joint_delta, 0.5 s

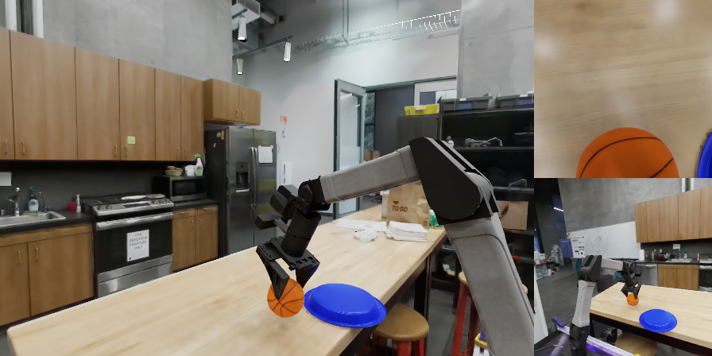R joints -9 111 92 -44 0 0, 432 -69 97, 45 -7 -89, -16 -99 0, 74. Camera 84 473 406, 61 -79 -7, -79 -62 2

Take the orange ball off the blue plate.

R499484491487499500501
